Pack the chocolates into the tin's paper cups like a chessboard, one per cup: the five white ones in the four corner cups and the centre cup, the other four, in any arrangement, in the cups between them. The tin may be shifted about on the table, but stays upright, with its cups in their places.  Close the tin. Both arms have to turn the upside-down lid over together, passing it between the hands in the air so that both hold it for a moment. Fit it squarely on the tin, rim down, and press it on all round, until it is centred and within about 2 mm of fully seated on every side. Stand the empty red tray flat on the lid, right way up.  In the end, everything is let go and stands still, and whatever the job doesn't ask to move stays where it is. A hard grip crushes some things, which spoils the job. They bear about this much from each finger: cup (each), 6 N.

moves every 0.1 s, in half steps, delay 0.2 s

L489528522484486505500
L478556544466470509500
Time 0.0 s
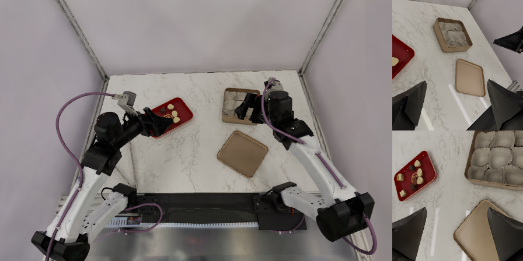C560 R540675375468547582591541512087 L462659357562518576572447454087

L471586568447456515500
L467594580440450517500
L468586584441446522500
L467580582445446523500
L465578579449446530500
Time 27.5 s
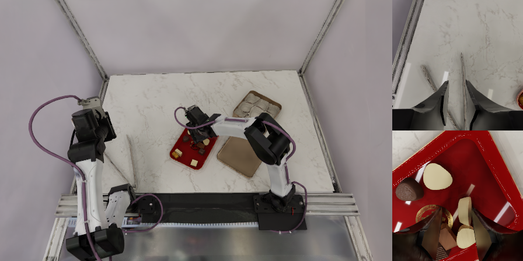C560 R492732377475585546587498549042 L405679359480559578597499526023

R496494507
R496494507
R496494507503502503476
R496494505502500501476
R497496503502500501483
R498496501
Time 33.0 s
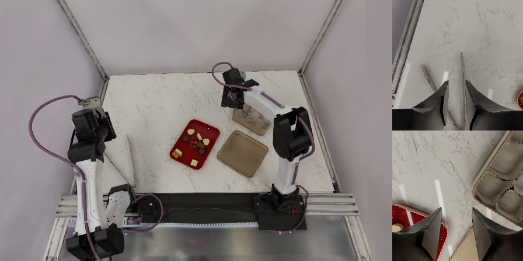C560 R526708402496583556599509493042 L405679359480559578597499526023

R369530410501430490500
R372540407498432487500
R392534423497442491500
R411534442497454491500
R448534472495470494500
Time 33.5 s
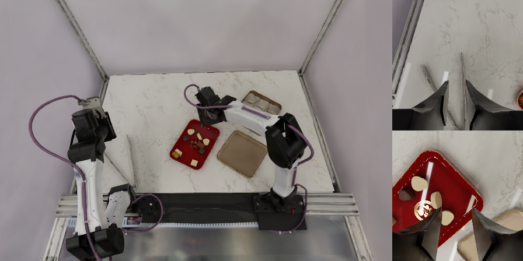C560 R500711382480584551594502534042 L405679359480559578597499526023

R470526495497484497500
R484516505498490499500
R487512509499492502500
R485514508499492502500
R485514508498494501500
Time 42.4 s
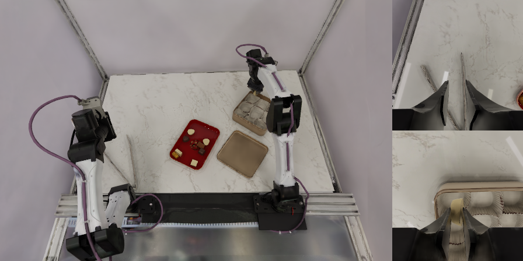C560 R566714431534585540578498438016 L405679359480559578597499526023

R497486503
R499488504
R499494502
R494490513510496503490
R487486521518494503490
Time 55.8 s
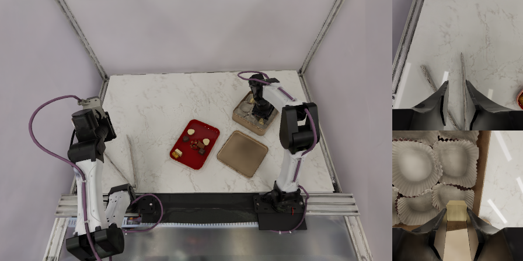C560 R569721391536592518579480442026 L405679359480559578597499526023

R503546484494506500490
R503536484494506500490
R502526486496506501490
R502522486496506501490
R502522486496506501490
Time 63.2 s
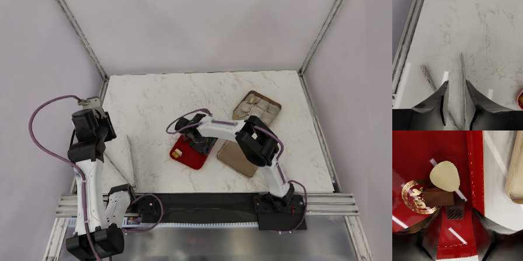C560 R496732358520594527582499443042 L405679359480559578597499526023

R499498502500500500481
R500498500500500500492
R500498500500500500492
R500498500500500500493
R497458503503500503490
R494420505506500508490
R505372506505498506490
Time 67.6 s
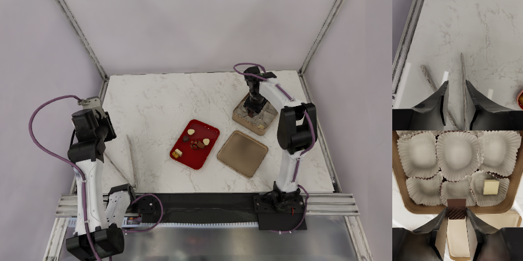C560 R556713398521594527579500439025 L405679359480559578597499526023

hold
R501504498
hold
R498520508504500501490
R497536516508498502490
R498558514508498502490
R501572504
R499568502500498500490
R499562502
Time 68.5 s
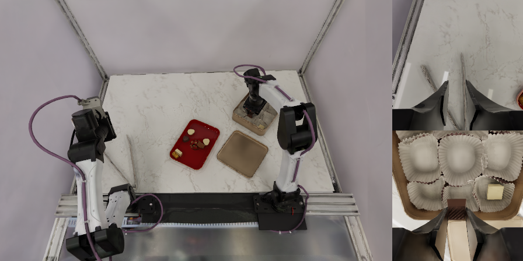C560 R556717399520593529579502439025 L405679359480559578597499526023

R499558498496498499490
R502568488492498498490
R503562484490498497490
R502554486490498497490
R501544490490498497490
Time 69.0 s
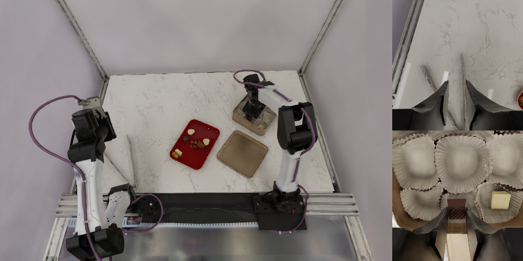C560 R556723399520593531579504439024 L405679359480559578597499526023

R501542490490498497490
R502542488489498497490
R502538488490498497490
R502528488490498497490
R501526482490498499490
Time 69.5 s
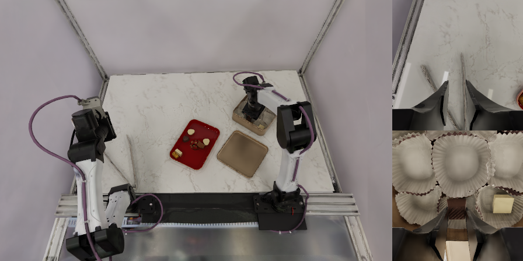C560 R556726399520593531579504438025 L405679359480559578597499526023

R501510490494498498490
R499490498
R499484502
R499484502
R499484504
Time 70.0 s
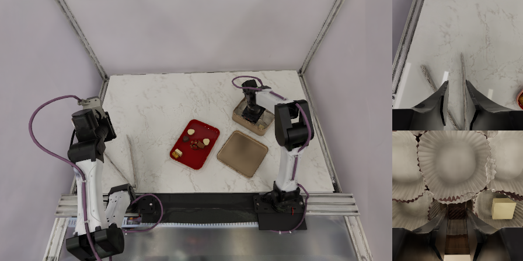C560 R556732397521594526579499439024 L405679359480559578597499526023

R499486504
R499486504
R500486506
R498486506
R500486506
R498488508
R499490510
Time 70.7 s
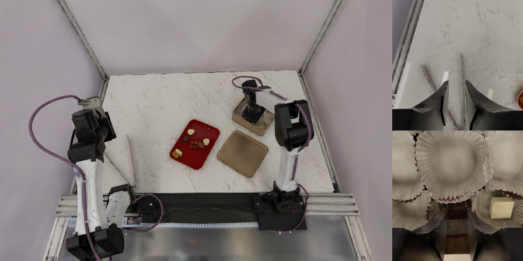C560 R556731396521594525579498439024 L405679359480559578597499526023

R498494508
R500498506
hold
hold
hold
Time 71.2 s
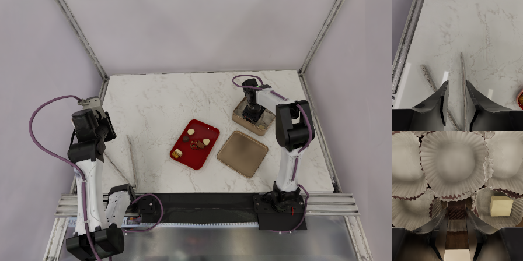C560 R556730397521594526579499439024 L405679359480559578597499526023

R499498504502500501514
R499494504502500501505
R497456503506500502500
R496420505510500503495
R488378484506500502500
R482356463498500499500
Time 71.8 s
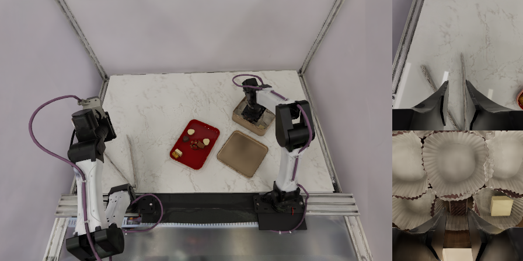C560 R556728398521594528579500439029 L405679359480559578597499526023

R439404438494496500500
R395462420489494501500
R365532402480490496500
R359566401475490492500
R368576404476494489500
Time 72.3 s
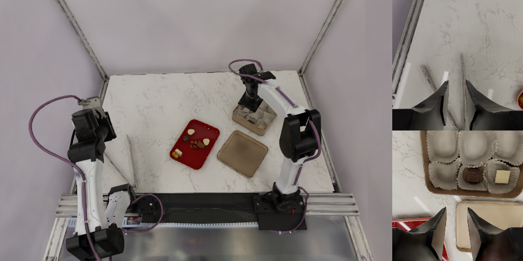C560 R545704395516591537583509444029 L405679359480559578597499526023

R378584406477496487500
R379580411481496486500
R376566419487494488500
R395546439493496489500
R415538457497498491500
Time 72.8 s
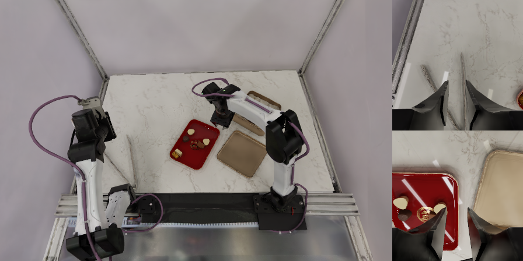C560 R515711377512594532590503456029 L405679359480559578597499526023

R461536476495504490500
R494538486493508488500
R513536491494508486500
R515534492494508486500
R514534494493506488500
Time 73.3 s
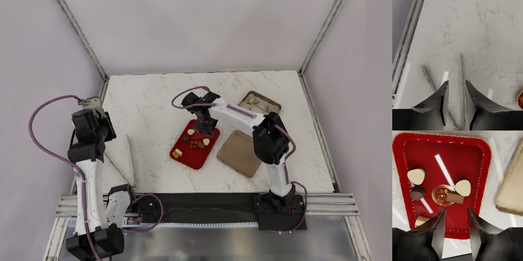C560 R499712371508594533592505461029 L405679359480559578597499526023

R512534493493506488500
R510534495495504488500
R508522494496502493500
R503508497
hold
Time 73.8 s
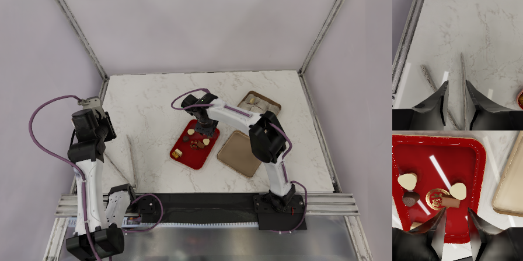C560 R501716371514594530591500458029 L405679359480559578597499526023

hold
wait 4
R494522506503500503514
R486544512506500506514
R486564510505500506511
R489572509505500506500
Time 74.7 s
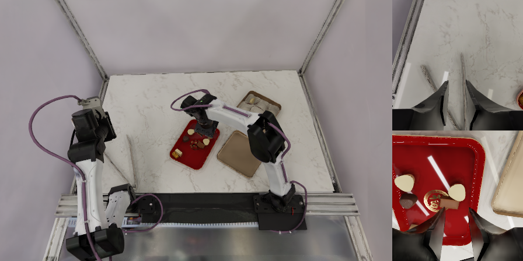C560 R501718371515594530591499458037 L405679359480559578597499526023

R491568508503500503500
R494568505502500501500
R497550503500500500500
R500534500499500498500
R500520500
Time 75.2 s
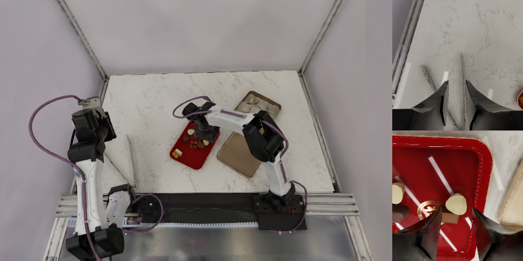C560 R501728370515594530591499458043 L405679359480559578597499526023

R499516502
R499516502
R499516502
R499516502
R499514502
R499512502
R499508502
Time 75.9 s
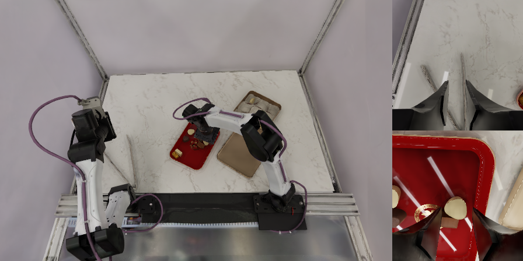C560 R501730370515594530591499458043 L405679359480559578597499526023

hold
hold
hold
hold
R503502497
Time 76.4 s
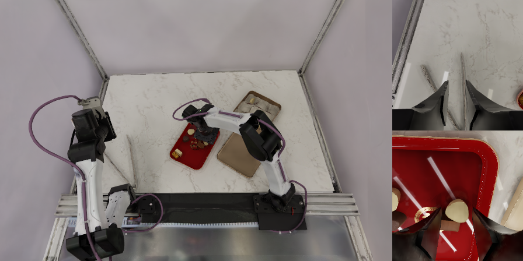C560 R501731371515594530591499458043 L405679359480559578597499526023

hold
hold
hold
hold
R500498500500500500479
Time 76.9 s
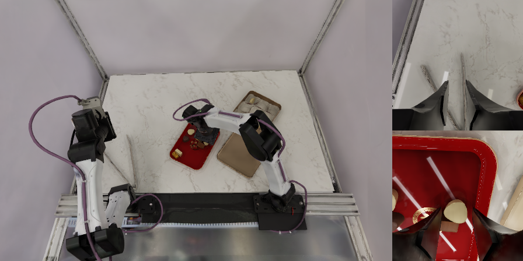C560 R501732370516594530591498458043 L405679359480559578597499526023

R500498500500500500479
R500498500500500500484
R500498500500500500493
R500498500500500500493
R500498500500500500493
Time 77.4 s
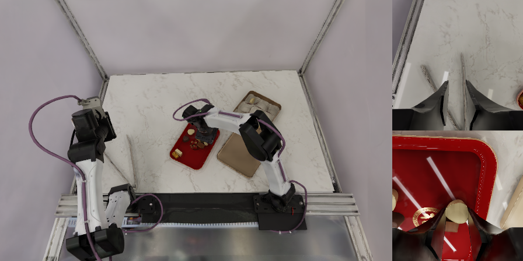C560 R501732370516594530591498458030 L405679359480559578597499526023

R498458501503500505490
R494418505506500508490
R506372502505498506490
R514326502503498503490
R554340529507500504490
R598380549506502500490
R647438559500506492490
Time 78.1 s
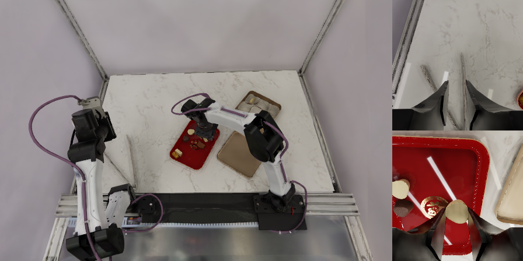C560 R501723371515594530591498458030 L405679359480559578597499526023

R669474570496508486490
R668484566494504486490
R660478559496500486490
R653480561493498488490
R652490563491500487490
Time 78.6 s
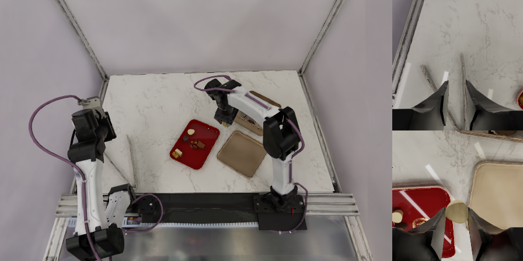C560 R523711383520594529587497451030 L405679359480559578597499526023

R651490567491500487490
R649488574493500489490
R647500572491500489490
R651508567489500488490
R650504564488502490490
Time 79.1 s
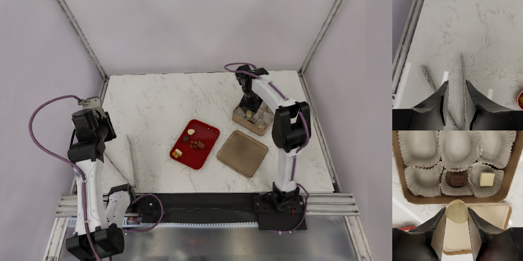C560 R555710397529593522582488444030 L405679359480559578597499526023

R647498566488502490490
R622498560494502492490
R599506551497502495490
R558506524
R530500511
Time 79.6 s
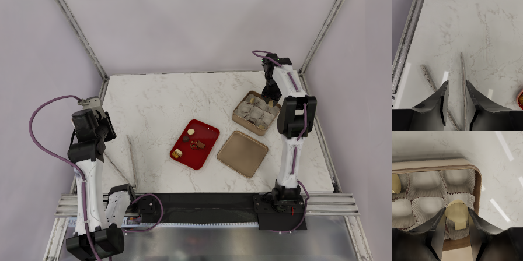C560 R582713411535592516577481439030 L405679359480559578597499526023

R511492503498494499490
R507488504
R507488504
R506488506
R505490506
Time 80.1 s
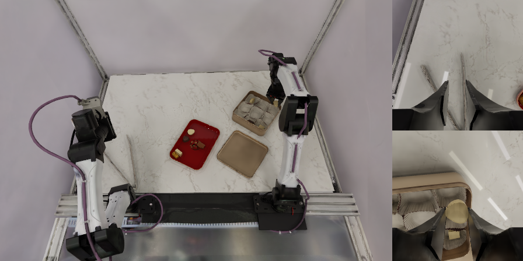C560 R587715412536592514577479439030 L405679359480559578597499526023

R503494503
hold
hold
hold
hold
